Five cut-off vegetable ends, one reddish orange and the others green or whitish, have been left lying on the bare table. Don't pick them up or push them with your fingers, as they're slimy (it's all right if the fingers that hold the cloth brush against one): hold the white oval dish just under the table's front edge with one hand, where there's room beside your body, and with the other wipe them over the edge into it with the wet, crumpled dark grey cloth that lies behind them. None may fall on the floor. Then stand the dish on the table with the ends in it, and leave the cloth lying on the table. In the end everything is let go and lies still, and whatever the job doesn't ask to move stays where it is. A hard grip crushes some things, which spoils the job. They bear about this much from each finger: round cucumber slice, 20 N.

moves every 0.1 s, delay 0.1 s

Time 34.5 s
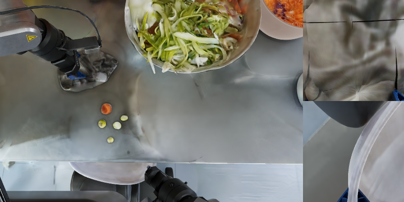C578 R495700231456585530436447555004e546598162 L438674316519598503530497405067e379578278

L527501475501493494500
L521501479500496495500
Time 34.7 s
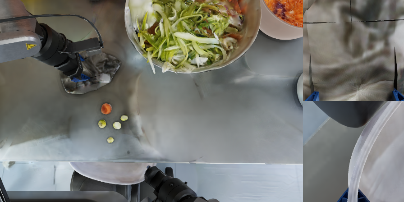C578 R495700231456585530436447555004e546598162 L442674313522597506536497407067e378577278

L519501477500499496500
L521502472500498495500
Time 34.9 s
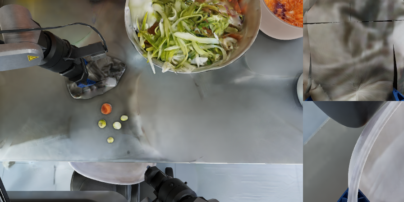C578 R495700231456584530436447555004e546598162 L446674310525596507538497408067e378577278

L520502472500500496500
L516502470500504496500
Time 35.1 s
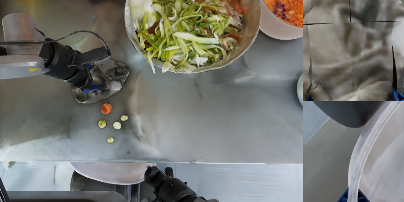C578 R495700231456584530436447555004e546598162 L450674305528595509540497408066e377577278

L518502465500507496500
L515502468499506497500
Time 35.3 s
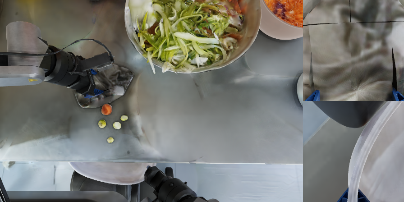C578 R495700231456584530436447555004e546598162 L454674301531595509537497407066e377577278

L515502469499509496500
L519503465500513494500
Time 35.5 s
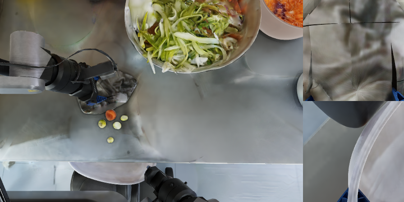C578 R495700231456584530436447555004e546598162 L457674296534594508533496406066e377577278

L515503469499511495500
L513503468499511496500
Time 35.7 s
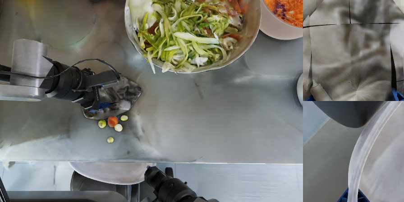C578 R495700231456584530436447555004e546598162 L460674290538592506525496403066e377578278

L514503463499513495500
L511503468499511496500
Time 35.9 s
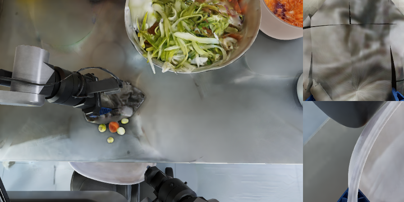C578 R495700231456584530436447555004e546598162 L463674285541591504517496402066e377579278

L508503468499509497500
L508502463499510497500
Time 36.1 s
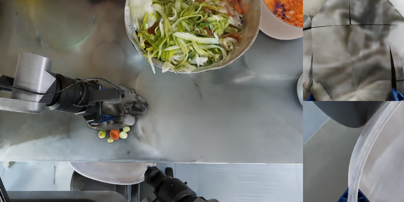C578 R495700231456584530436447555004e546598162 L465674280544590502510497401066e377580278

L507502457498509497500e497515497
L505502460498508497500e496517496
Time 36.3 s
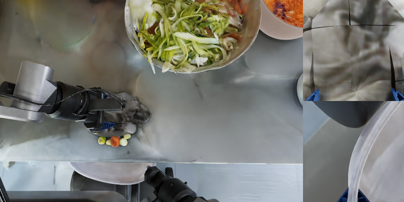C578 R495700231456584530436447555004e546598162 L467674274546589499503497400066e377582277

L503502462498507497500
L502502464498506498500
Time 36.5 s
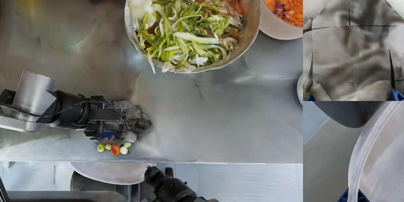C578 R495700231456584530436447555004e546598162 L469674267548587496498497400066e376585276

L500503465498505498500
L499503466498504498500
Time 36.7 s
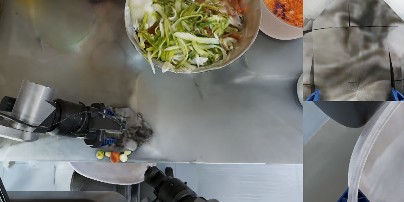C578 R495700231456584530436447555004e546598162 L470674262550586495495497400066e376587276

L497503467498503499500
L495503468
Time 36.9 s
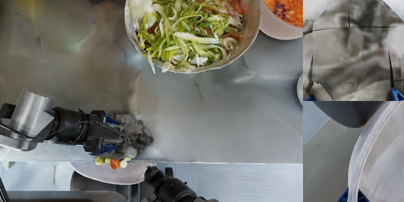C578 R495700231456584530436447555004e546598162 L470674256552585493492497400066e375589275

L496502474
L497502480497500500500
